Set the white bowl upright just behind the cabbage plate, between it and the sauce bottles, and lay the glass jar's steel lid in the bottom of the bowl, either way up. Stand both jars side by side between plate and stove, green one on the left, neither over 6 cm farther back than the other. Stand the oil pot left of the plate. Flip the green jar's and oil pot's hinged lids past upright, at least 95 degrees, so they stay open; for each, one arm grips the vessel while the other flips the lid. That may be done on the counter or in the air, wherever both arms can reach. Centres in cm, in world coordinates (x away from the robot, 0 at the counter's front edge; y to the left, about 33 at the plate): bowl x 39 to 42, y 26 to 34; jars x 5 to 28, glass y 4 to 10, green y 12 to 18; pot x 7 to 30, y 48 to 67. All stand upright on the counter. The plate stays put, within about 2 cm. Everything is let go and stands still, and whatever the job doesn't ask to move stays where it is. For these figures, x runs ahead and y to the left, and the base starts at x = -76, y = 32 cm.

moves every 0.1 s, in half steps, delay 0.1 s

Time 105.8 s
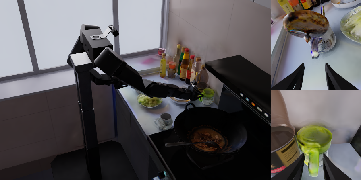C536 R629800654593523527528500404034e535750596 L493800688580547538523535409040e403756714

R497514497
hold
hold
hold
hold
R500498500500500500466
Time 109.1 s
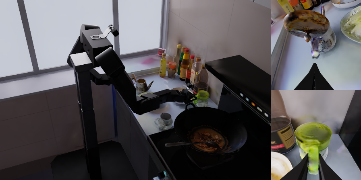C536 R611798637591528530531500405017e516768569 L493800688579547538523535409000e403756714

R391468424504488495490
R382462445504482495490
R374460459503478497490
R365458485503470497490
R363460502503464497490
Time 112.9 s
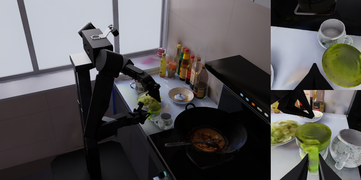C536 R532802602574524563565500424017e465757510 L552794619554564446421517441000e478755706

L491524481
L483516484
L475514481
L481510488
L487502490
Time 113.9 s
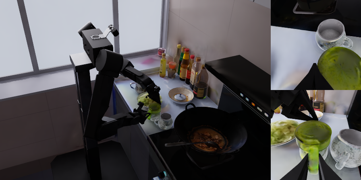C536 R532802602574524563565500424017e465757510 L551792616555566449423517439000e478757704

L466440466484504508500
L460448460479506513500
L452456454474506520500
L447470450473506523500
L442482448471504527500
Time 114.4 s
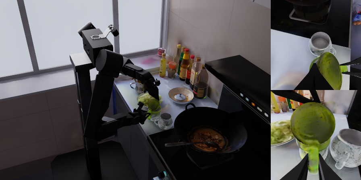C536 R532802602574524563565500424017e465757510 L542783608541565436420492440000e477758702

L454490459475500524500
L462492467476498522500
L460502466475498524500
L462510467475498524500
L479508483485498515500
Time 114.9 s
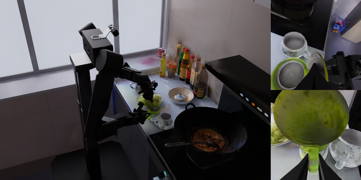C536 R532802602574524563565500424017e465757510 L533783599528558424424465445000e473763698

L496506498496496505500
L516492524
L528484542
L538482555
L532490548
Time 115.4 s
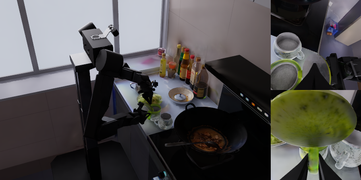C536 R532802602574524563565500424017e465757510 L536780603528555421425462447000e472763699

L524496540
L517494533
L523492538
L523494538
L517498531
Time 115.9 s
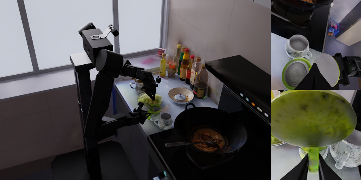C536 R532802602574525563565500424017e465757510 L540778607527556422425461446000e474760702

L514496528
L514496528
L514498528
L514498528
L512498524
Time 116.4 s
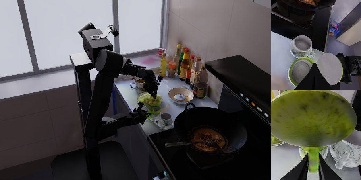C536 R532802602574525563565500424017e465757510 L542777610527556421425461447000e475759704

L509500521
L506500516
L505502515
L505502515
L505502515
L504502512
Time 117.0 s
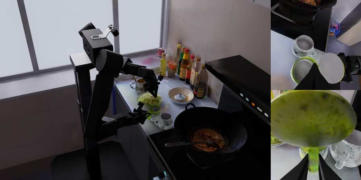C536 R532802602574525563565500424017e465757510 L543777612528556422425462445000e475758705

L502500505
hold
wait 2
R500500500500500500514
R498500499500500500514
R500500500500500500512
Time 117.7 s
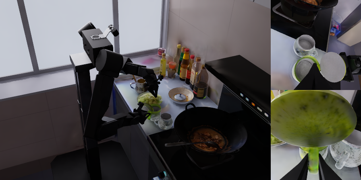C536 R532802602574524563565500424027e465757510 L543777613529556422426462445000e474758705

hold
hold
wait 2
R484490487 L492486518
R468482472 L485474537
R450468458 L474460558
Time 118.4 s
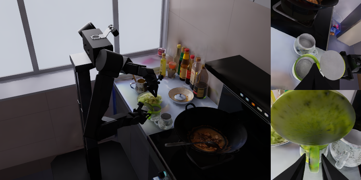C536 R528801600574525563565501424029e462754507 L541776619528558423427461444000e471756709

R447452450 L464448561
R459442457 L462450556498504495500
R466442468 L464456546498504495500
R479452478 L471466529
R483462484 L475472518
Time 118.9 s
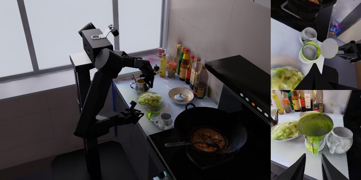C536 R518791592573526563565502424029e456745500 L535769633529557423427461444000e464752719

R493476491 L483482504
R498486495 L489488495
R502492496 L491490490
R502492496 L491490490
R502492496 L491490490
R502494496 L491490490
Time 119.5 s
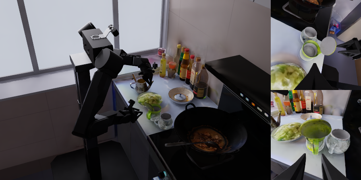C536 R518789591573525563565501424029e456743498 L534767633529557423426462444000e462751721

L494494493
L496498494
L497498497
L497498497
hold
hold
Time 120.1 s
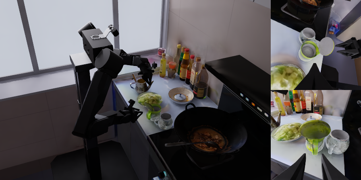C536 R518789591573525563565501424029e456742497 L534767633528556422425462445000e462751721

hold
hold
hold
hold
hold
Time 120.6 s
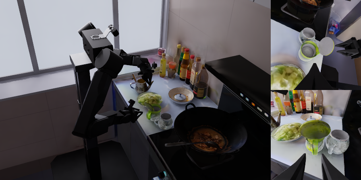C536 R518789591573525563565501424029e456742497 L534767633528556422425462445000e462751721

hold
hold
hold
hold
hold
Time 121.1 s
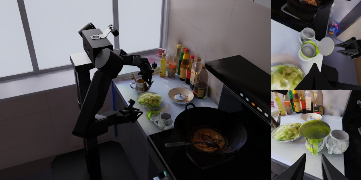C536 R518789591573525563565501424029e456742497 L534767633528556422425462445000e462751721

done
